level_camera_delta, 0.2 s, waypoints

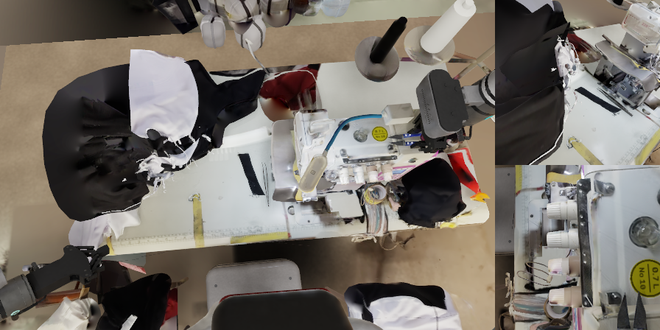R 355 606 215, -6 100 0, -7 0 100, 25. L -298 658 -15, 65 61 45, 72 -30 -63, 0. Camera 874, 0 97 25, 100 0 0

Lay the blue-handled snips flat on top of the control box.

R501505500500500500485
